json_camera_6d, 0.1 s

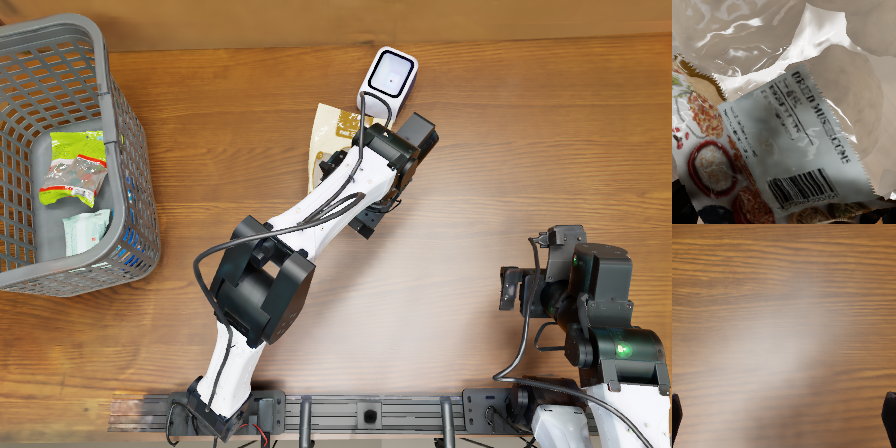R 317 78 767, 2 -26 96, 100 -2 -2, 99. L 59 -30 880, -7 22 97, 59 -78 22, 83. Camera 904, -3 -33 -95
{"right": {"position": [0.317, 0.078, 0.767], "rotation": [-0.030, -0.964, -0.264, 0.999, -0.024, -0.024], "gripper": 0.099}, "left": {"position": [0.059, -0.030, 0.880], "rotation": [-0.804, -0.590, 0.074, 0.590, -0.776, 0.224], "gripper": 0.083}}

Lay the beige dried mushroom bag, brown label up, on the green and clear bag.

{"right": {"position": [0.316, 0.078, 0.767], "rotation": [-0.030, -0.964, -0.264, 0.999, -0.025, -0.024], "gripper": 0.099}, "left": {"position": [0.018, -0.059, 0.830], "rotation": [-0.800, -0.600, 0.000, 0.589, -0.785, 0.193], "gripper": 0.079}}
